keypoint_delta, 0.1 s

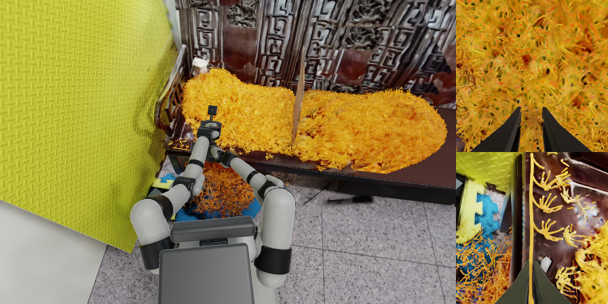R -165 1212 674, -66 66 36, 16 -35 92, 4. L -94 1144 787, 8 73 68, 99 3 -15, 20. Camera 1227, -1 88 48, 100 2 0

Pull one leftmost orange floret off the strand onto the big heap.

R500500500501498504499502496 L502502503482497506521498500
